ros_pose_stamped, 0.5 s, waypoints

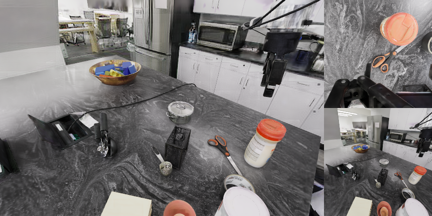R 355 37 267, -11 6 -99, -15 99 8, 86. Camera 388 571 483, 44 -70 -56, -83 -55 4
pose: {position: {x: 0.3552, y: 0.0370, z: 0.2672}, orientation: {x: 0.076, y: -0.995, z: -0.034, w: 0.053}}
gripper: {position: 0.0859}

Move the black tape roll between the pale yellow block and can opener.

pose: {position: {x: 0.3387, y: 0.1422, z: 0.2374}, orientation: {x: 0.028, y: -0.999, z: -0.018, w: 0.026}}
gripper: {position: 0.0684}
